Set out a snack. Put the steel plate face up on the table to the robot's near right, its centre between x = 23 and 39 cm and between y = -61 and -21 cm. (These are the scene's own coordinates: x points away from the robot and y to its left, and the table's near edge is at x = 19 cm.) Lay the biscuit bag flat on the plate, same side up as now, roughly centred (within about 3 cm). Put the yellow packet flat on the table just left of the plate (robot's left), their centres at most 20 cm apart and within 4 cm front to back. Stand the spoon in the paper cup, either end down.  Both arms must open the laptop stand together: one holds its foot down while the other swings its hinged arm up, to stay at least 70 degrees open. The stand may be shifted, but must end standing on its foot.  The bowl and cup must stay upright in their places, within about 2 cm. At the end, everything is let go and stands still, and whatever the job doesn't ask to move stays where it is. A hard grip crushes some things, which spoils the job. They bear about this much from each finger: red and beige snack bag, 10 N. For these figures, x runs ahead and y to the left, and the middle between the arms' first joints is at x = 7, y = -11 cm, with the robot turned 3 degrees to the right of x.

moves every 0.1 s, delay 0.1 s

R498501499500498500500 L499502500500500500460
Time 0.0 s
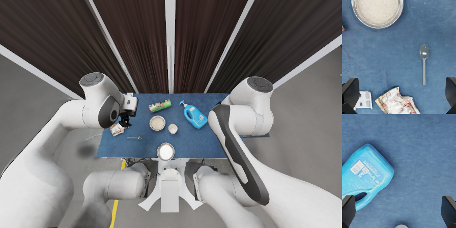C568 R564647299501600501495501400085e558564179 L439647304501600498494498400085e433563186

R496503499500497500500 L498504500500500499460
R492506498500492500500 L495508501500500498460
R487510496500488500500 L493512501500500497460
R482515494500483500500 L490519502500500495474
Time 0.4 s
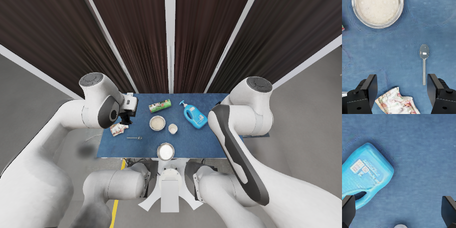C568 R563647299500600501497501400085e559564179 L439648304502600498494498400045e433563186

R478521492500480500500 L488525502500500494484
R473525490500476500500 L485532502499501493500
R471528489500473500500 L484535503499501492500
R469529488500472500500 L484537503499500491500
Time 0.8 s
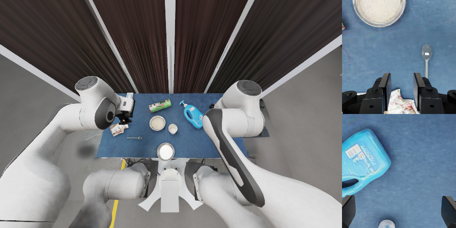C568 R557651298500600501516501401085e561564179 L435652305506600499495499400024e432563187

R469529488501471500500 L484538504499500490500
R469529488501471500500 L484538504499500490500
R469528488500471500500 L484537504499500491500
R469528488500471500500 L484537504499500491500
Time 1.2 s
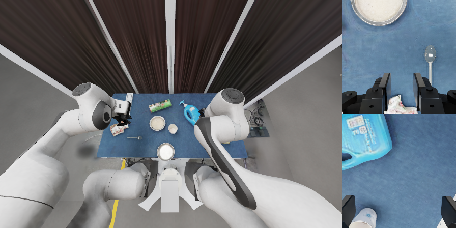C568 R547658295501600501543501410085e565564180 L430661305515599499495500400024e430561192

R468529488500470500500 L485536503499500491500
R468530488500470500500 L484537503499500491500
R468531488499470500500 L484537503499500491500
R469531487498471500460 L484537503499500491500
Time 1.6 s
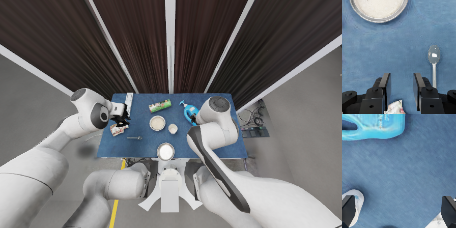C568 R538664292500600502567501425085e569563181 L425670306523597499495500400024e428559199

R470531487498471500460 L484537502499500491500
R470531485498471500460 L484536500499500492500
R470530483498471500466 L485535498499500492500
R470530481498471500480 L485533495499500492500
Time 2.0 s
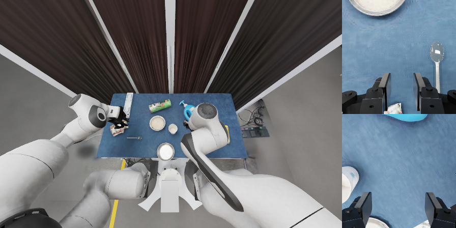C568 R530671289500600502585501447047e572562185 L420678306531595499496500400024e427557207

R470529480498471500493 L486531493499500492500
R471529479498471500500 L486530490499500492500
R471529478498471500500 L485529488499501492500
R471529478498471501500 L485529485499501492500
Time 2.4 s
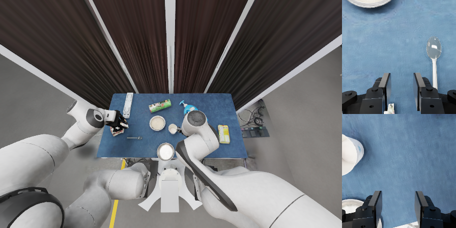C568 R521677283501600502596500473034e574560190 L415686303539592499496500400024e425556214

R471530478498471501500 L485528484499500492500
R472530478498471500500 L485528483499500492500
R472530478498471500500 L485528482499500492500
R472530478498471500500 L485528481499501492500
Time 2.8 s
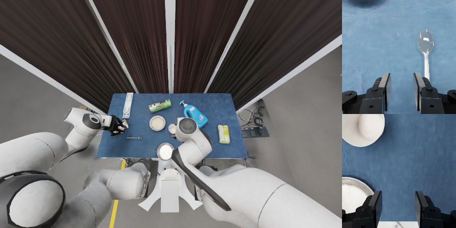C568 R513683278500600502600500502034e573559196 L410693298546589499497501400024e423556220

R473528479498473500500 L486526482498501492500
R480523483498479499500 L489520486498501494500
R483521485498482499500 L490517489498501494500
R486519487498484500500 L491514491498501495500
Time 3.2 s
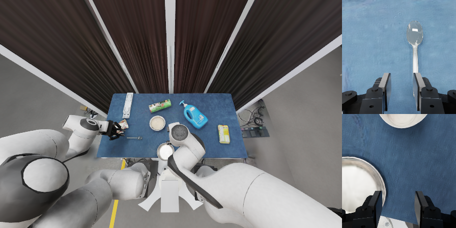C568 R506689273500600502597500526034e571557203 L406699292551586500497501400024e422556228

R487517489498485500500 L492513491498501495500
R489514491498489500500 L493511493498501496500
R491513491498490500500 L494510493499501496500
R491512492498491500500 L494509494499501496500
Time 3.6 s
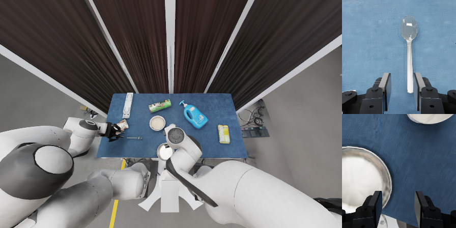C568 R503692270500600501592500538034e568556207 L404702290553584499497501400024e422557233

R490511493499491500500 L494509494499501495500
R490511493499492500500 L494509494499500496500
R491511493498492500500 L494509494499500496500
R492512493498492500500 L495509494499500496500
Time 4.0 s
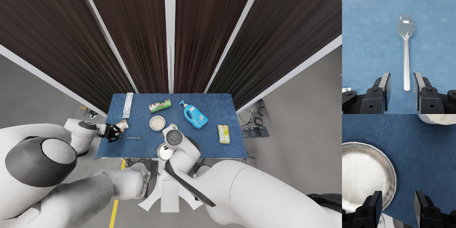C568 R501694269500600502589500545034e567556208 L403703289555583499497501400024e421558236

R493510495498494500500 L496507495499501496500
R495509497498496500500 L497505497499501497500
R496507498498498500500 L498504498
R496506498 L499503499
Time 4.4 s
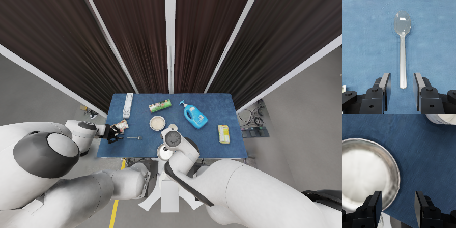C568 R500695268500600501587500549034e566556209 L402704288556583498497500400024e421558239

R496506499 L500503499
R496506499 L500503499
R496505499 L499503499
R497504499 L498503498
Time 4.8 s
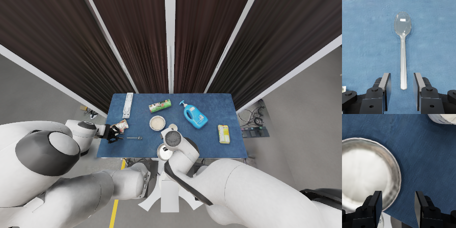C568 R499696267499600501587500549034e565555210 L402704288557582498496501400024e421558240

R498502500 L498502499
hold
hold
hold
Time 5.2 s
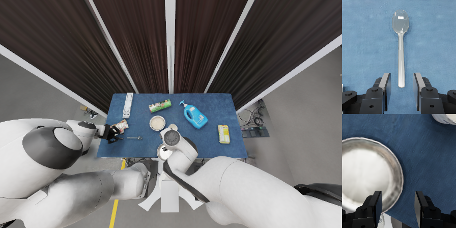C568 R498697267500600499587500550034e563555212 L402705287558581497496500400024e421559242

L501498501
L502498501
L502498500
L502498500
L502498500
L502498500
L502498500
R502503499 L503501500
R502506498 L505504500
R503516497 L509510501
R504526496 L513516500
R505537495 L516524498
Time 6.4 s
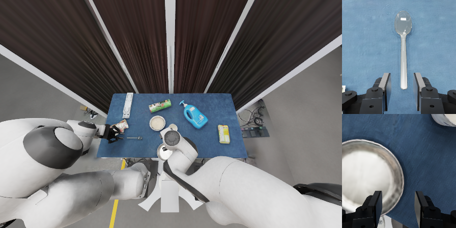C568 R498697268499600500587501550034e562555213 L403705289559581499497501400024e421559243

R505544494 L516530495
R504538495 L510529494498501503500
R503537495 L507529493497502503500
R502532497 L505527494497502504500
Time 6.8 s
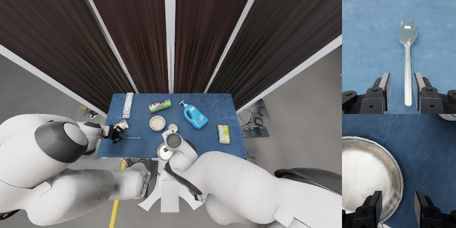C568 R499706267498600501587501550034e555555219 L408710289560580500498502400024e422560247

R500529498 L505525495498501504500
R500522499 L503521495498501504500
R499520499 L503519494498501503500
R498517500 L502517494498501503500
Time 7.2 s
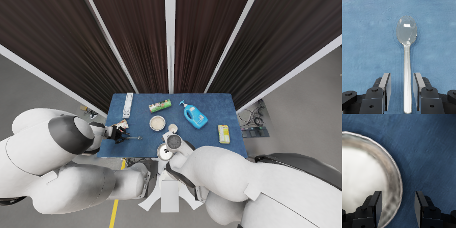C568 R500712266499600500587501550034e548557226 L411714289560580500498501400024e423562252

R497516501 L502517495498501503500
R497517501 L502517495498502504500
R497516501 L501516495498502504500
R498516501 L501516494499502504500
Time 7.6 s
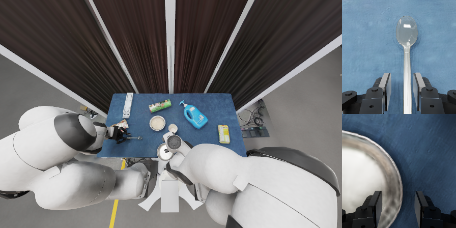C568 R500715266499600500587501549034e545558229 L412716289560580500498501400024e423563255

R498516501 L501516494499501503500
R498513501 L500515494498501503500
R498511501 L499513494498501503500
R498509501 L497512494498501504500
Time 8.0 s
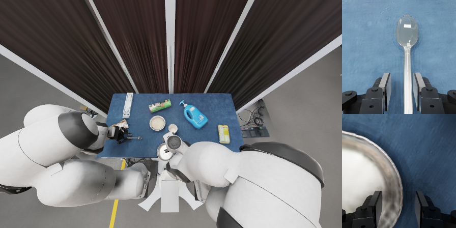C568 R500718266499600500587501549034e542559231 L413717289561580500498502400024e424563256

R498507501 L497511495498501504500
R498507501 L497510495499501504500
R498506501 L497510495499502503500
R499506501 L498509495499502503500
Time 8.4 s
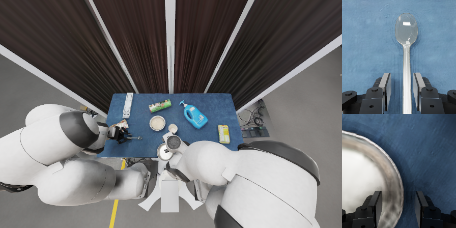C568 R500718266499600500586501550034e541559232 L413718289560580500498501400024e424564257

R500505501 L499507496
R500504501 L500504498
R500500500 L500500500500500500500
R500500500
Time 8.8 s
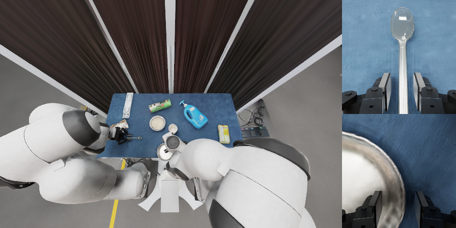C568 R499720266500600499587500550034e539560234 L412720288558581499497501400024e424564258

hold
hold
hold
R500498499500499500466 L500500500500500500476
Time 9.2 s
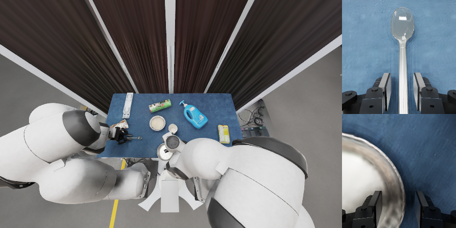C568 R499720266500600499587500550034e539560234 L412720288558581499497501400024e424564258

R500498499500499500466 L500500500500500500476
R500498499500499500469 L500499500500500500478
R502498499500500500483 L500496503501500501492e500497495
R503496498500500500484 L500496503501500501492
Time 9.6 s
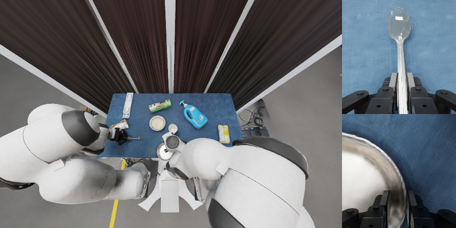C568 R499720266499600500587501550016e539560234 L412719286559581498497500400008e424564258

R503496498500500500484 L500496503501500501492
R503496498 L500496503
R503496498 L500496503
R503496498 L500496503
R503496498 L500496503
R503494498 L499494503
R503491498 L499491503
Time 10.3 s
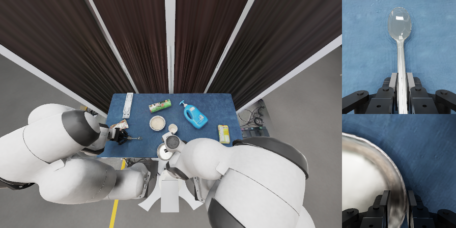C568 R499720266499600500587501550016e539560234 L412720286559581498497500400008e424564258

R503484498 L499482507500500501492
R503478498 L498473511
R503468498 L498459519
R503459498 L498447527
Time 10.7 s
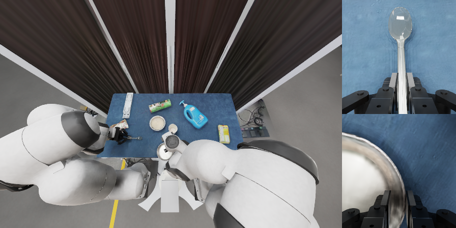C568 R499717266500600500587500550014e542559231 L412718287557582497495499400008e424563256

R503449497500499500486 L500443531
R504442496500499501488 L502442530501498498492
R504439495500498501490 L503452521501498497492
R504442494500498502492 L502464512
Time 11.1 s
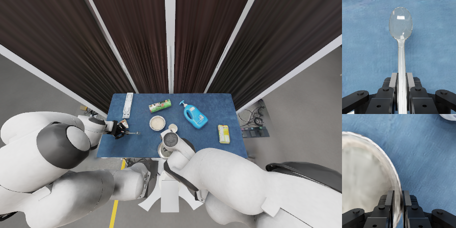C568 R499705267502600500587499549007e554556219 L411706296556583498495500400008e424559245

R503450493500498502494 L501474505
R502466492499498503500 L500481499498500498492
R500473492499498503500 L500485498497500498492
R499479492498497503500 L500486497497500498492
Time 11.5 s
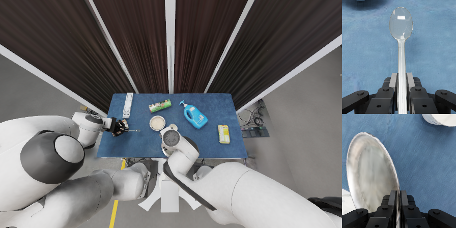C568 R500691268502600502587498548003e568556206 L412702299557582499496502400008e424558240

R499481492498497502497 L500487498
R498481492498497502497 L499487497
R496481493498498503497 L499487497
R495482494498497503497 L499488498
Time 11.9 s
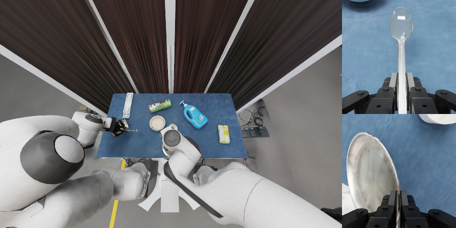C568 R501687267502600502587497548003e572557202 L412701299557582498496500400008e424558239

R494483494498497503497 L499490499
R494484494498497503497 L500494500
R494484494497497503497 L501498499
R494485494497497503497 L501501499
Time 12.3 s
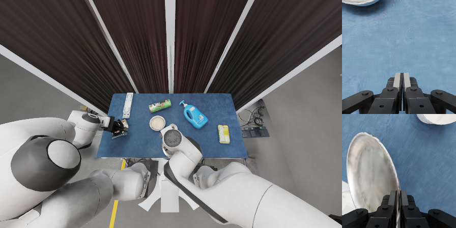C568 R501683267502600502587497548003e575558199 L411698299558581498496500400001e423557237

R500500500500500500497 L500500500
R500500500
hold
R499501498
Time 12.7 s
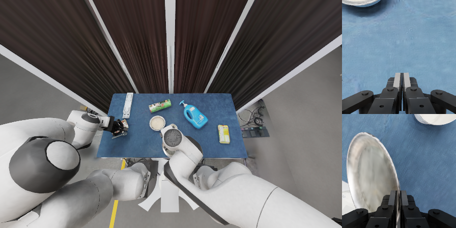C568 R502682268503600503588497548003e576559198 L411697299558581498496500400001e423557236

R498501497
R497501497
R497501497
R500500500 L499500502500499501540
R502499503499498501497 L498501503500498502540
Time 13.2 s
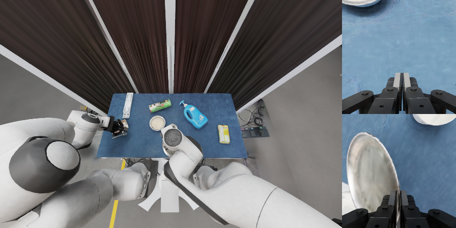C568 R502682268503600503588496548003e575559198 L411697299558581498496500400002e423557236

R509498511498497503497 L495503506499496505540
R515496519496496504497 L493504508499495508540
R523493528495495506497 L490507512499493511540
R528491534495494507497 L489508513499491513540
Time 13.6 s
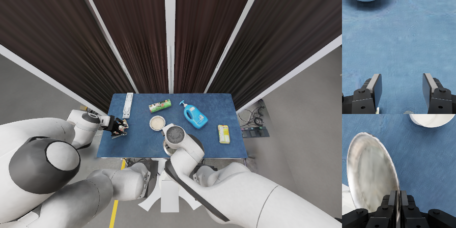C568 R504682271501600501587498548003e576559198 L410698300555583498500498400048e423557236

R530489537495493507497 L489509513499490514530
R531488537495493507497 L490510511498490514518
R533490534495493506497 L491510510498490514505
R535492531495493506497 L491510509498490514500
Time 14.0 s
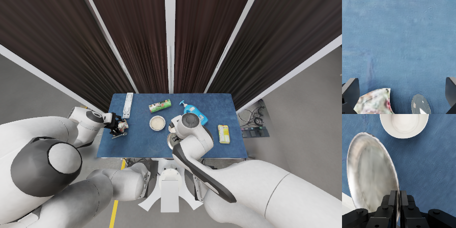C568 R514681281494600496585507552003e577559199 L406700305544590501510496401085e424557236

R538496528495492506497 L490510509498490514500
R540499526494492506497 L490511509498490514500
R542502524494492505497 L489511509498490514500
R543505523494493505497 L489512509498490514500
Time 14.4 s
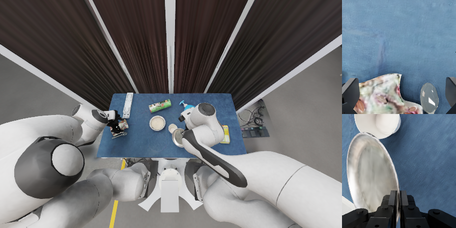C568 R525679288487599492582515556003e579559200 L403701309531595502521495402085e425557237

R544508519494493504497 L488514508498490514500
R545511514494492504497 L487515508497490514500
R546513507493492504497 L486517508496490515500
R547515502493492504497 L485519508495490515500
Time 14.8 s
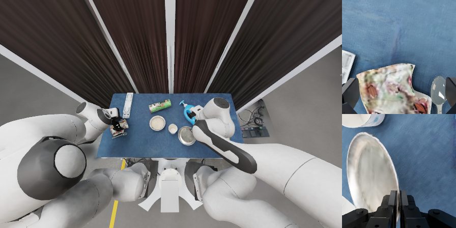C568 R538681292481597487578523559003e581559202 L400701312519598504532497405085e426557238

R548516498493492505497 L486520508496491514500
R548517495494492505497 L486520507496492513500
R549517494494493505497 L488519506496494511500
R549517493494493505497 L489517505497495509500
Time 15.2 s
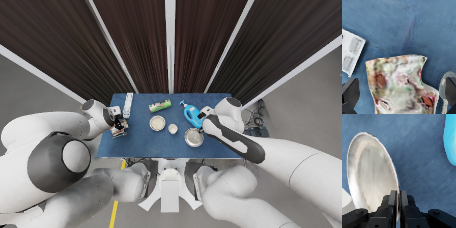C568 R551685290476595481573531562003e581559205 L397703315507600502541499409085e427558241

R549518494494493504497 L490514504498497506500
R549519494494492504497 L491512503498499504500
R545524496494493503497 L491511502498500503500
R541529498495493502497 L491511501498500503500
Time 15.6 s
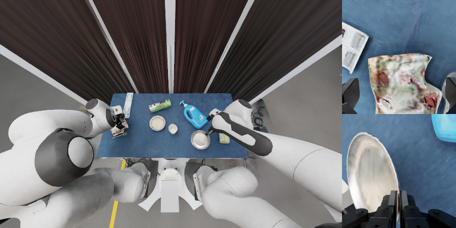C568 R563690287471593476568537563003e581558208 L397704316503600501544500410085e428558243

R534536501495495501497 L492511501498500503500
R526542505496496500497 L492511500499500503500
R520544509497497498497 L494509500
R519544511498497496497 L497505500
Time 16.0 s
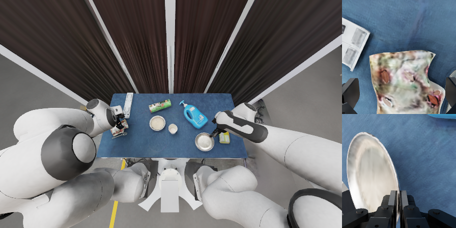C568 R571699285467591473564542564003e577557219 L395706316501600501544500410085e428559245

R517533510498496495497
R517529511498496496497 L501498501
R515525513499497497497 L502497501
R511519513500498498497 L502497500
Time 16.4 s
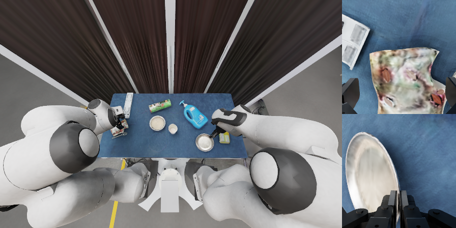C568 R574708286469590471564543564004e566558236 L394708316500600500544500410085e429560248

R511520512500497497496 L502497499
R511519511500497497496 L502498499
R511519510500498497496 L502498499
R511517509501498498495 L503498499
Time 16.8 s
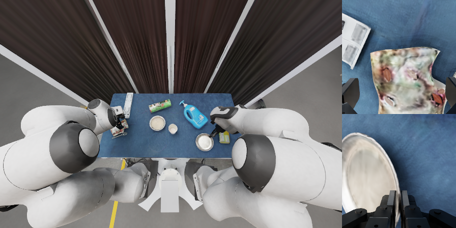C568 R575712287469590471564543564005e560560244 L394708316500600500544500410085e429560248

R511516508501498498495 L503498499
R510516508501498498494 L503498499
R510516508501498497494 L503498499
R510516507501498497494 L503498499
